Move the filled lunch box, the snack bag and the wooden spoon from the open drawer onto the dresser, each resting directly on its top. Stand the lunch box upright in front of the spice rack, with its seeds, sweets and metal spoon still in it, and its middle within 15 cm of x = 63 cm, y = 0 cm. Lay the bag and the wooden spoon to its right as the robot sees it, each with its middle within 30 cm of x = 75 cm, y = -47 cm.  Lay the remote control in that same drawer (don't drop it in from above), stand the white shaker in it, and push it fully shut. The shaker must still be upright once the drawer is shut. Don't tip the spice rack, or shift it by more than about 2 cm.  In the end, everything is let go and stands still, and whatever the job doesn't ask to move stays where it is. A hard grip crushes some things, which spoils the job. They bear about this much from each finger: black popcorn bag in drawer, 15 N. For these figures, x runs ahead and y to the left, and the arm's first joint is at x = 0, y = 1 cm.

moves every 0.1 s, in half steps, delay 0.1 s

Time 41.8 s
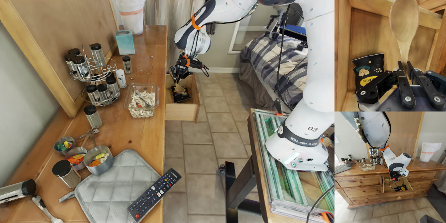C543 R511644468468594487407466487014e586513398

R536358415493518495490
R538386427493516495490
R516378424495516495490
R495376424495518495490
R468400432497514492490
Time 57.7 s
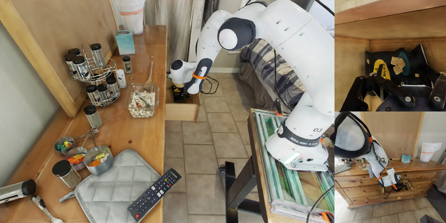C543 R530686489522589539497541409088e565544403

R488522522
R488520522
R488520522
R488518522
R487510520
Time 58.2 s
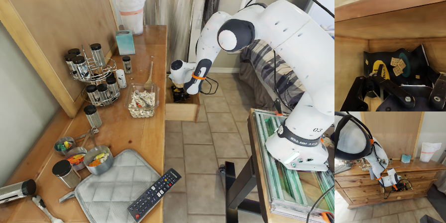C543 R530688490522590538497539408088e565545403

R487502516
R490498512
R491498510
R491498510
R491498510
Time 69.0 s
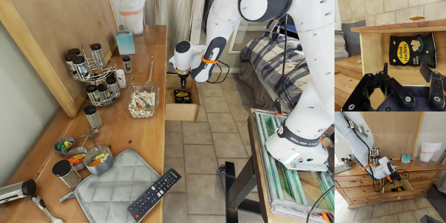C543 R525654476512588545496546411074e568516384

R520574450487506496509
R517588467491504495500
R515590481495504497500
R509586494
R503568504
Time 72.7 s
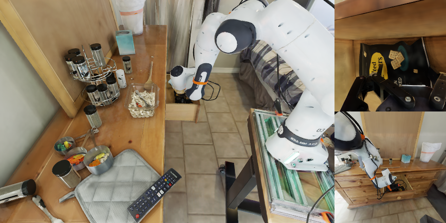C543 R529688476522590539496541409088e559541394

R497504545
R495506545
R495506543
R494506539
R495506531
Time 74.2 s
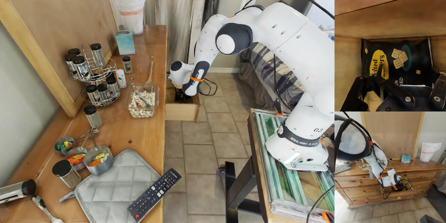C543 R529689489522590538496539408088e563547402

R495498519
R495498519
R495498519
R495498519
R495490519504496499500
R495482517506496499500
R495466519514494502500
R495452519521492505500
R495436519528492508500
R495424521534492511500
R498416525531492513500
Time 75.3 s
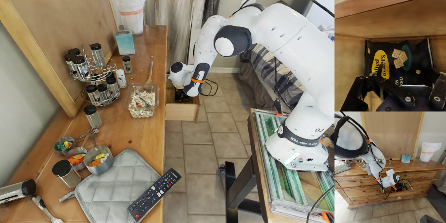C543 R529687490521588544497545411088e560546398

R499412529527492514500
R501412530520494513494
R505412528516494511494
R504416522512494508485
R505424505507494505490
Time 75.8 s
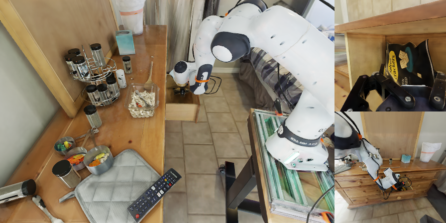C543 R528676495514582556496557418082e555544390

R503434491503494504479
R502438486501494504488
R502444488500494502477
R503446493498494502487
R505456493498494500488
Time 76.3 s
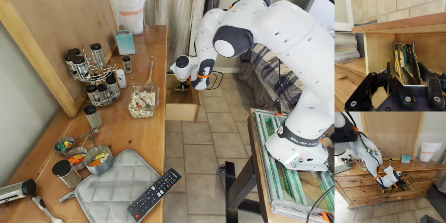C543 R527669497512581558495559419055e556539389

R507466491498492500500
R508474488498492498500
R510480486498494498500
R508480487498494498500
R508480487498494498500
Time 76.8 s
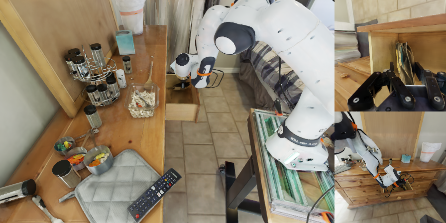C543 R527666498511581558495559419048e557537389

R504482489498494498500
R503484491
R501490494
R499498496
hold
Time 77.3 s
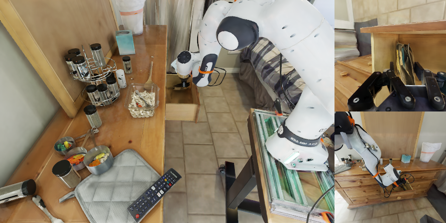C543 R528663496511581557498558418048e558534389

R498504500
R498504502
R499502504
R499502506
R499502506
R499502504
R499504504
R499504504
R499504504
R499504504
R496504503
R496504503
R496502503
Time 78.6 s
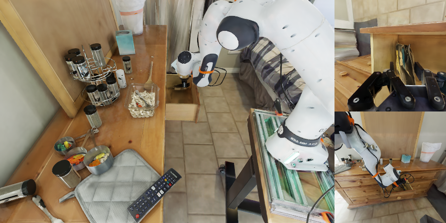C543 R528663496511581557498558418048e558534388

R497502505
R497500505
hold
hold
hold
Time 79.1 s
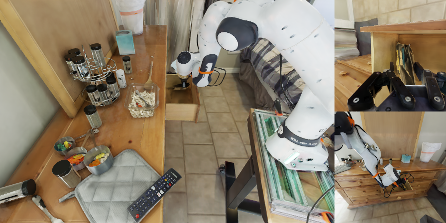C543 R528664496510581558499558419048e558534388

hold
hold
R502506502500500502481
R503510506500500502481
R503512508500500500483
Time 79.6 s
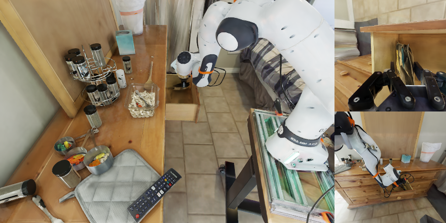C543 R528664496510581558498558419041e558535388

R501510506500500500493
R499506504
R499502504
hold
hold
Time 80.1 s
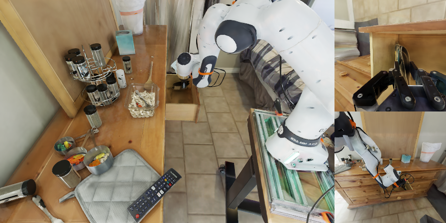C543 R528665497511581558498559419029e557536389

hold
hold
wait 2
R497502496
R497502496
R497502496498500500487
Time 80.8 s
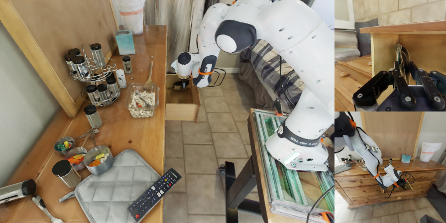C543 R528665498511581558498559419029e558536389

R498502498498500500487
R500502498500500500489
hold
hold
hold
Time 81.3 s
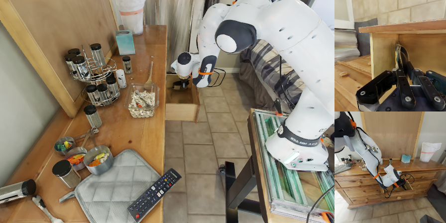C543 R528665497510581558497558419016e558536389

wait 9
R499480494
R498460490
R497432484
R500408478
R506382475
R515366471
R521378470495504497500
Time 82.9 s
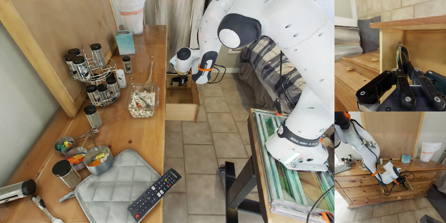C543 R525655498508580560498560420016e559530386

R525398467493504497500
R525434467493502497500
R523462470493502497500
R520482472493502497500
R516490477495502495500
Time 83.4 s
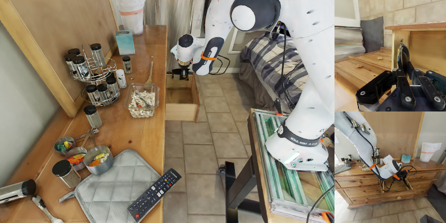C543 R526641497508580560498560420016e565519383

R513490480495502497500
R511488480
R507486483
R506488487
R503492491
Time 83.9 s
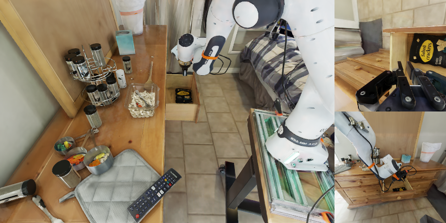C543 R528641495510581558498559419016e566517383

R504496497
hold
R501504504
R499504506
R499504506
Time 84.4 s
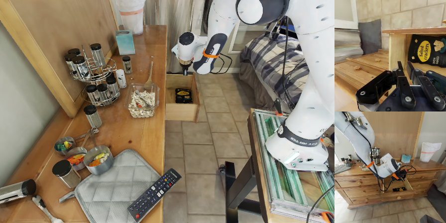C543 R528640493510581557498558418016e567515382

R499504506
R497504507
R497504507
R495502505
R495502505
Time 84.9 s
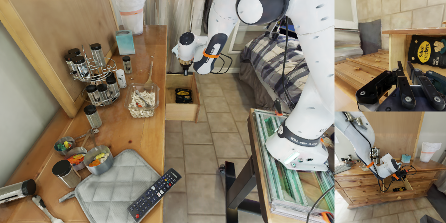C543 R529640493510581557498558418016e567516382

R495502505
R495502505
R495502505
R497502505
R499504504
R499504504
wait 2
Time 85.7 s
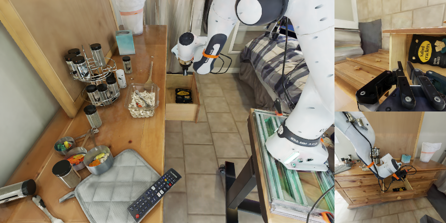C543 R528640494510581558498558419016e567516382

hold
hold
hold
R501512482496502499514
R502526463489502498514
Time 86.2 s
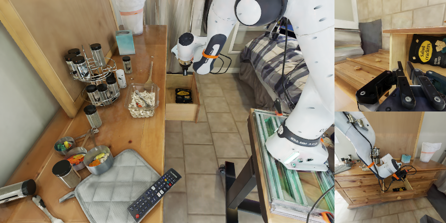C543 R528640494510581558498558419017e567516383

R504542440483504495540
R509554423479508493535
R514560413474508492532
R516566414474508492540
R519570420474506492540
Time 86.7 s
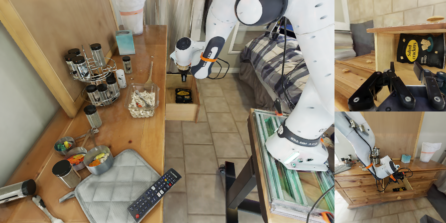C543 R526649485512585551496551414051e567517384

R522576425476506492533
R521560444483504493524
R520568460487504494515
R517576471491502493506
R515586479491502495500
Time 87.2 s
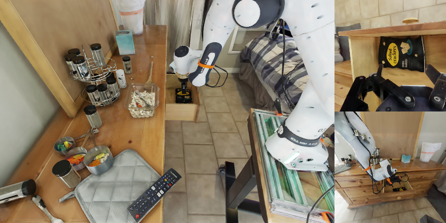C543 R528661475515590542495543410088e565521386

R508576487493502497500
R503570495
R500560500
R498552502498502498500
R498546502
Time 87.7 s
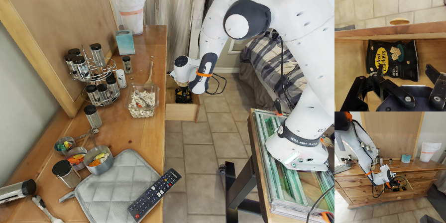C543 R530674472518590539496540409088e561528388

R498538502
R498532502
R498526502500502498500
R500524502
R500524502499502496500
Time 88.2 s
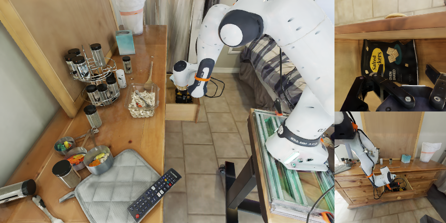C543 R530680473518590539497540408088e559534389

R500524500
R500518500
R502512500
R502506498
R504502497
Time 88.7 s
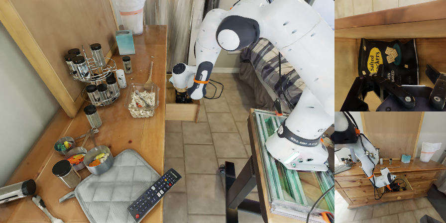C543 R529683474519590539498540409088e558537390

R504502497
R504500497
R504500497
R504500497
R504498497
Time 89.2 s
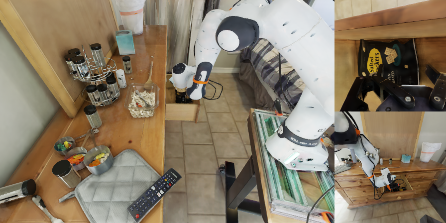C543 R529684474519590539496540408088e558537390

hold
hold
hold
hold
hold
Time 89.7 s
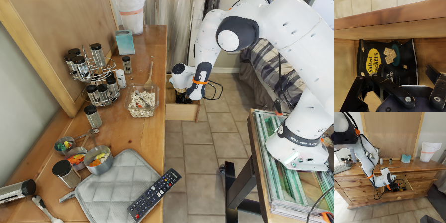C543 R530684473520590538497540408088e557537390

hold
R501506508499500496500
R502516512
R499524518499500494500
R498530523
R496530527
R495528531
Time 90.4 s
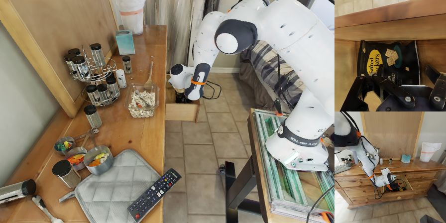C543 R530685475523589539499540408088e557539390

R496520537
R495516541
R495512545
R495512545
R495512543
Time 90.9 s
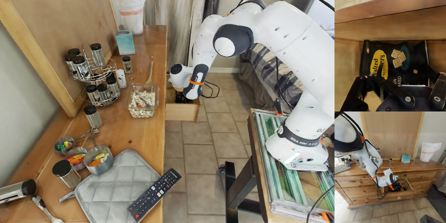C543 R530687482524589539499540408088e558543394

R494512537
R493512532
R493512521
R493512517
R493510517
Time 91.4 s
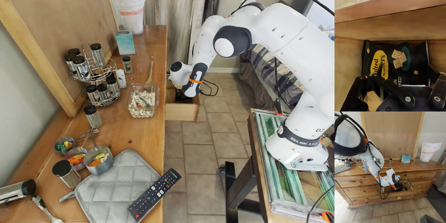C543 R531687487524589539499540408088e559546397

R493508519
R493508521
R494508525
R495508521
R495506519
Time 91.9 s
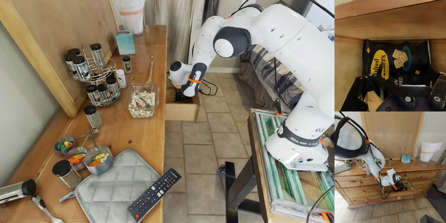C543 R530688489525589538499539408088e560547398

R495504517
R495504517
R494504515
R494502515
R494502513
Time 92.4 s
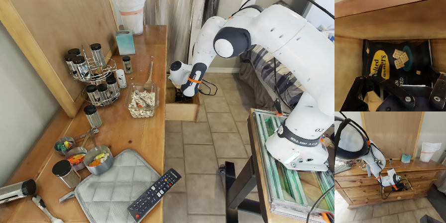C543 R530688489524590537499539408088e561547399

R496498513
R496498511
R496498511
R496490511506498499500
R496480511508498501500
R494466511515498504500
R494452511523496504500
R496436513530496509500
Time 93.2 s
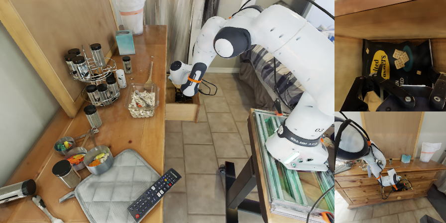C543 R530688490524589538499539408088e560548399

R498426512534496511500
R501418520533496513500
R505414528529496513500
R509416527523496514494
R511416527519498515494
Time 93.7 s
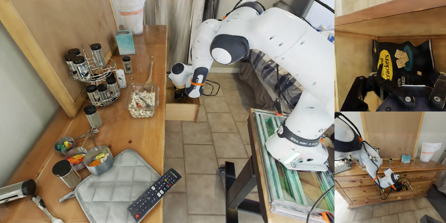C543 R528681492518583552500553415088e554546390

R514426510512498510485
R514438487503500506490
R512444476501500504479
R509446470498500502488
R512450474498500502477
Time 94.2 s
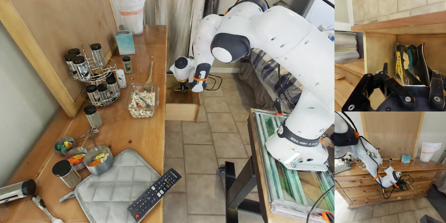C543 R528670499514580558498559419066e554543388

R512454478498500500487
R516464477498498498488
R518474475
R520482472
R520486472
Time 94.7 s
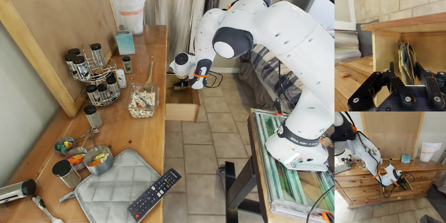C543 R527665500512580559497560420048e555539388

R520486472
R518488473
R516492477
R513498482
R509502490
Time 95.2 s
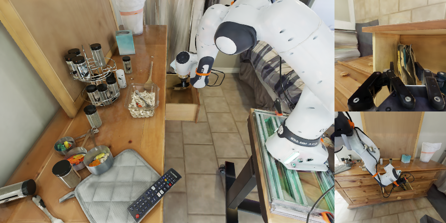C543 R528663497512581558499558419048e556536387

R504504497
R501504504
R497504507
R497502509
R497504507
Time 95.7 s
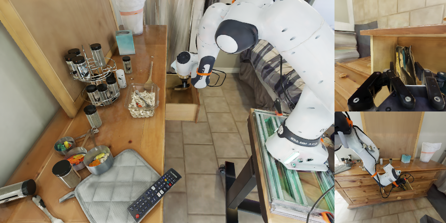C543 R530663495513581557499558418048e556535386

R495504507
R495504507
R495504507
R495504507
R495504507
R497504505
R499504504
R501504504
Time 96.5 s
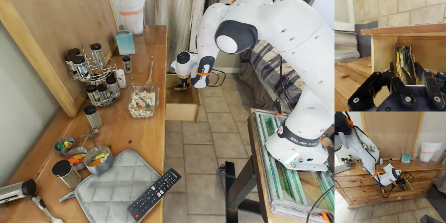C543 R529663496513581558498558419048e556535386

hold
hold
hold
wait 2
R499506504498500502493
R497512509498500502493
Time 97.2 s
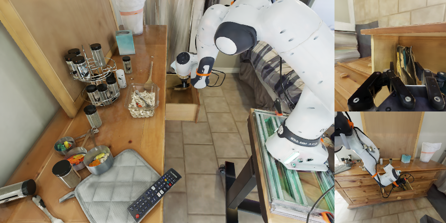C543 R529664496513580558499559419047e556536386

R496518511498500502494
R496520511
R491524510498500502491
R489524510498500502491
R489526510498500502493
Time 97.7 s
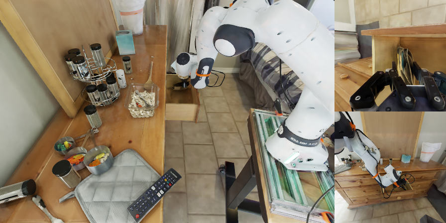C543 R530665499514580559499559419035e556538387

R491522506
R492516503
R492512499
R491508497
R493508495497502505500
